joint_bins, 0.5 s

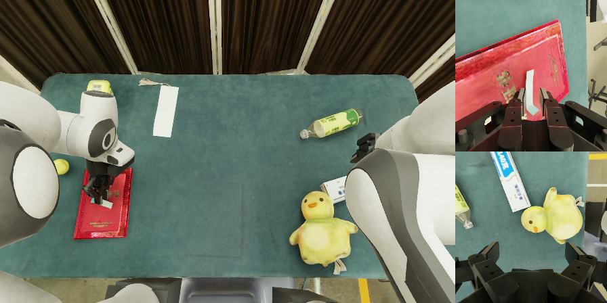R joints 1 -41 0 -154 -1 114 45, 331 -247 306, 2 -2 -100, -100 -3 -2, 85. L joints 11 20 6 -138 19 120 59, 299 409 36, -63 15 -76, -74 17 65, 20. Camera 157 17 846, 37 2 -93, 9 -100 1

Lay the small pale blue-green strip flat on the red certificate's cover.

128 128 128 128 128 128 128 255 128 99 126 125 120 122 137 195
